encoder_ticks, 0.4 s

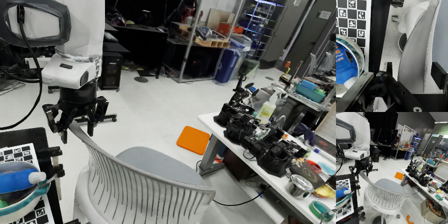R joints -7 -11 12 -157 4 145 79, 389 31 302, 0 0 -100, 97 22 0, 59. Camera 314 -403 653, 53 69 -49, 84 -49 23
1968,1920,2185,263,2088,3702,2945,59

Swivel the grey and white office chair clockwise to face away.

1976,1791,2184,287,2105,3551,2952,88
